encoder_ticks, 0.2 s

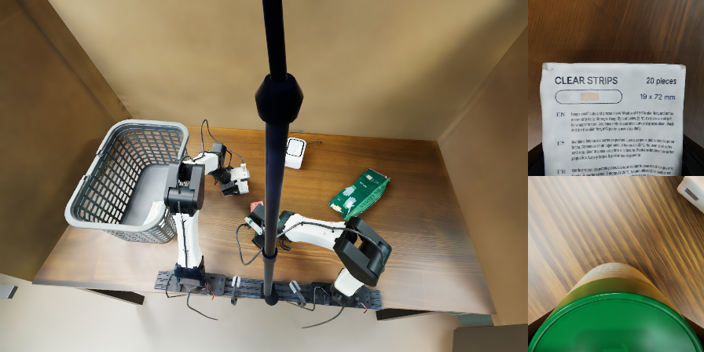R joints 58 94 51 -31 0 0, 172 26 48, 15 24 -96, 84 -54 -1, 70. L joints -2 122 79 -41 23 70, 408 167 17, 10 -41 -91, -96 -26 1, 67. Camera -147 15 979, 54 3 -84, 8 -100 1
2709,3117,2626,1697,2049,2053,70,2027,3438,2951,1584,2311,2846,67

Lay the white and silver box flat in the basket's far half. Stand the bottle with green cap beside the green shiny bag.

2709,3117,2626,1697,2049,2053,64,2027,3438,2951,1584,2311,2847,60
